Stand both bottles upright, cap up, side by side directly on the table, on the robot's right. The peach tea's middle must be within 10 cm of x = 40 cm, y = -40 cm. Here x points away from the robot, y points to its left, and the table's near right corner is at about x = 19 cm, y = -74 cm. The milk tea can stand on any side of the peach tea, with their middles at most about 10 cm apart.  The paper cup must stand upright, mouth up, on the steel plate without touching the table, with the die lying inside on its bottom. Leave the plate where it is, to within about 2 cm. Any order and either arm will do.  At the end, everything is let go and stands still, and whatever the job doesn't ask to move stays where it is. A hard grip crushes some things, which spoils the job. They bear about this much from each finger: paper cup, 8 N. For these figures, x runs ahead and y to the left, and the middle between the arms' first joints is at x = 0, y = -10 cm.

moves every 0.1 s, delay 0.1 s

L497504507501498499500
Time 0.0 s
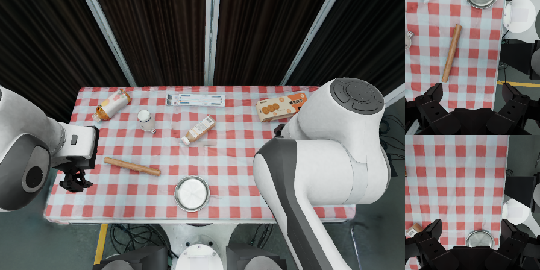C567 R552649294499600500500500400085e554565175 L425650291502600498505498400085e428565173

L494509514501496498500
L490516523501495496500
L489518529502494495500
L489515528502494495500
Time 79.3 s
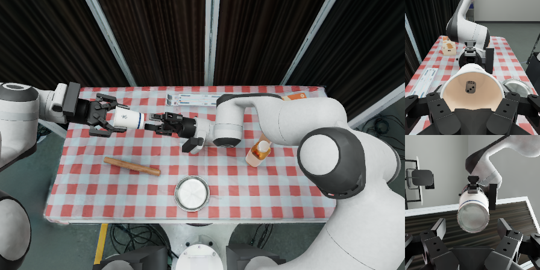C567 R456666335408460499540408500074e570599281 L442659333590543500501500400064e425564242

R513505498500499484500 L504504496500500506500
R520501500500500480500 L508506492499500513500
R523497499500500482500 L509508490499500517500
R522501498500499481500 L511509488500500519500
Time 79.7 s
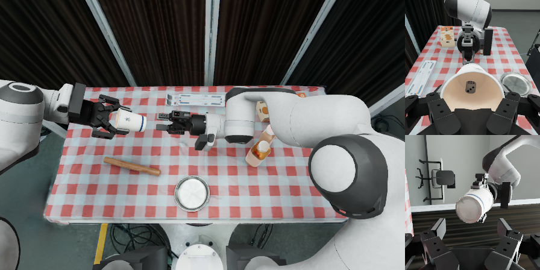C567 R464668335402481499519402500074e569587272 L444661332584554500501500400064e424562236

R521500499500499481500 L511510486500500518500
R521497500500499482500 L511511486499500519500
R521497498500500482500 L511510487499500520500
R523497498500500483500 L511510488499500520500
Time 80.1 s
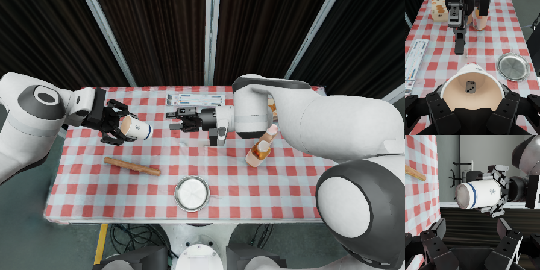C567 R473667335400509499491400499074e564574260 L449665327566575500501500400064e422558223

R523496499500500484500 L511510486499500519500
R522497499499499491500 L511511485499500519500
R521499500 L512510486500499520500
R513501499 L513510485500499520500
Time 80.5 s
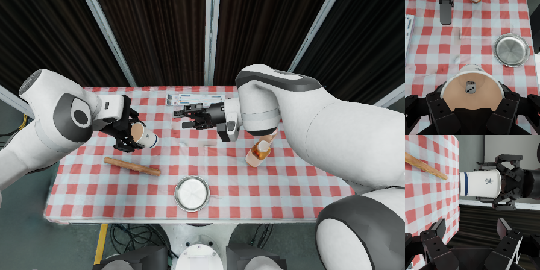C567 R482666335404527500473404499074e560567250 L454670321543590500501499400064e421557215

R505501499 L513510484500500520500
R497499499 L513512483499500519500
L514512483499500520500
L517514481500500519500
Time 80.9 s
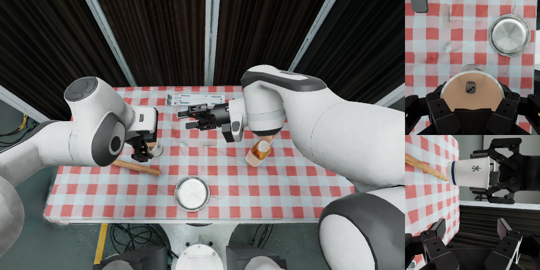C567 R484666335404526499474404499074e561567250 L459673315519598499501499400064e423557212

L519514480500499519500
L511510487500499512500
L512510488500500509500
L514512485499500509500
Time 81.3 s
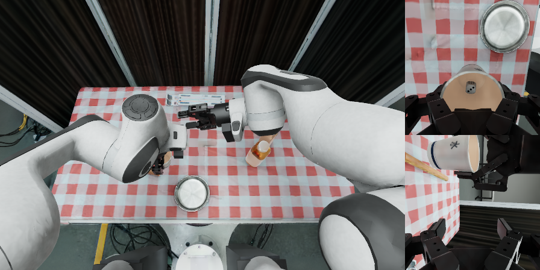C567 R484666335404527499473404500074e561567250 L467679307494600500501500400064e428557212

L522517477499500511500
L516511487500499507500
L511510490
L513513487
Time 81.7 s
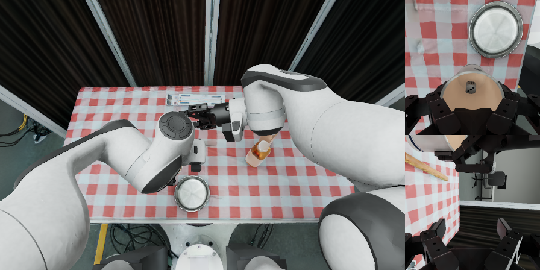C567 R484666335404527499473404500074e561567250 L474684299484599499501499400064e432557215

L523519478
L517514485
L513513489500500498500
L515518487500500495500
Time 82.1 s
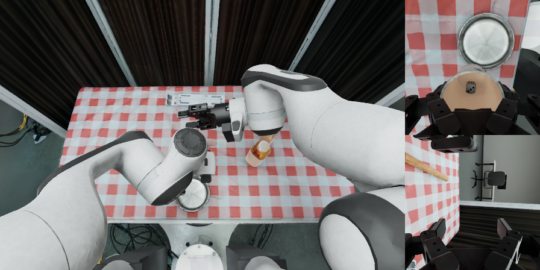C567 R484666335404527499473404500074e561567250 L481690293484599499501500400064e434557216

L521526479499500494500
L513518486499500496500
L508515495500500495500
L506518497500500494500
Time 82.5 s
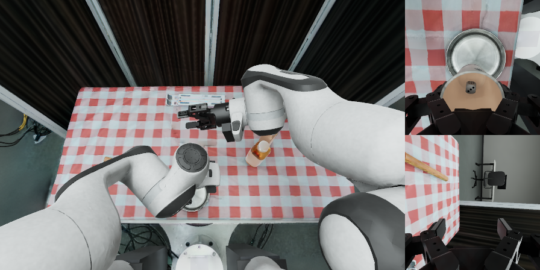C567 R484666335404527499473404500074e561567250 L487697286490599499501499400064e437558218

L506524493500500494500
L505520494500500496500
L505512497500500496500
L503507498
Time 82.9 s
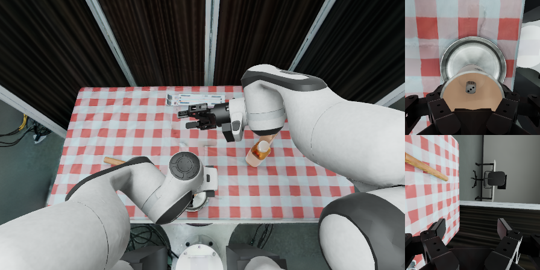C567 R484666335404527499473404500074e561567250 L490705285498600500501500400064e440559223

L501508499
L501508500
L501509501
L501509501
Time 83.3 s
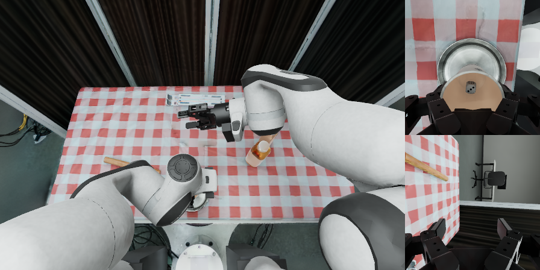C567 R484666335404527499473404500074e561567250 L490707284500600499501499400064e441559224

L500508501
L500508501
L500505501
L499502502
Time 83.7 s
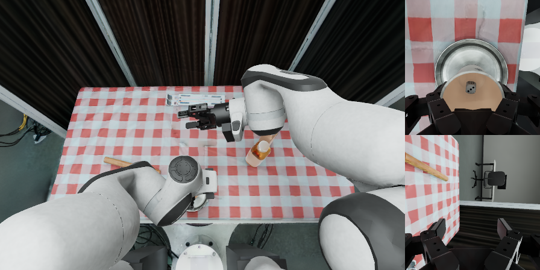C567 R484666335404527499473404500074e561567250 L491710284500600499501499400064e443560227

L499500502
hold
hold
hold
hold
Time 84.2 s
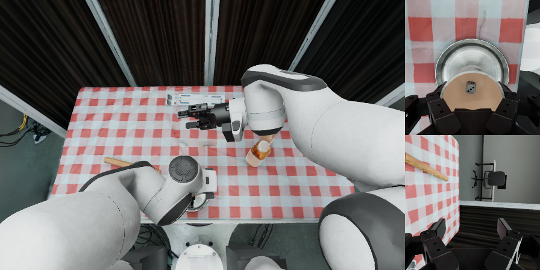C567 R484666335404527499473404500074e561567250 L491711284500600499501499400064e443560228

hold
hold
hold
L500501500500500500518
L500500500500500500518
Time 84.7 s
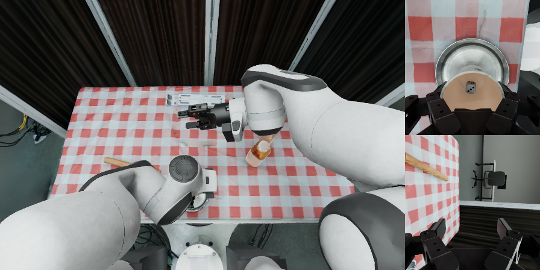C567 R484666335404527499473404500074e561567250 L490711284500600499501499400065e443560228

L500500500500500500515
L500500500500500500506
hold
hold
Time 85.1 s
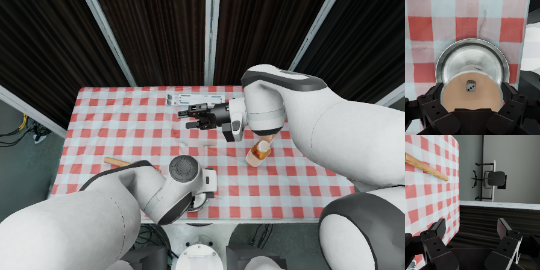C567 R484666335404527499473404500074e561567250 L490711284500600499501499400082e443560227

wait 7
L500492500
L500483500
L500465500
L500453498
L499447495
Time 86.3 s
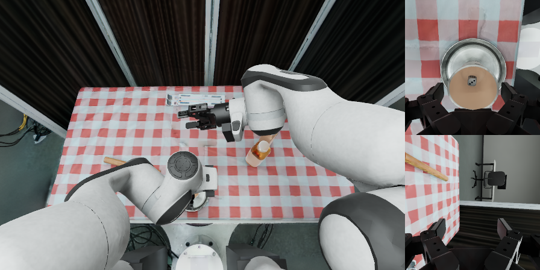C567 R484666335404527499473404500074e561567250 L490702285499600500501500400082e438558220

L497447493
L491454488
L487458482
L489479485
